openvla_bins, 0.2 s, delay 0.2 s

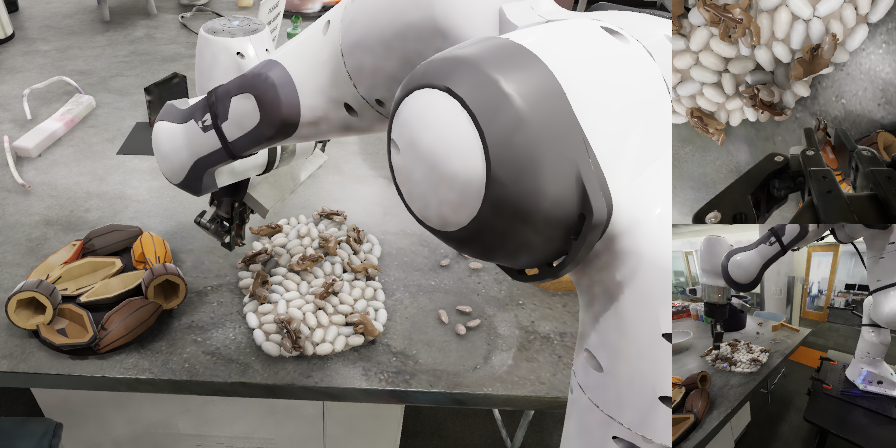R -154 21 897, -12 70 71, -54 55 -64, 20. Camera 717, 1 -76 -65

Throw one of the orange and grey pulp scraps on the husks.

82 129 123 129 128 130 0
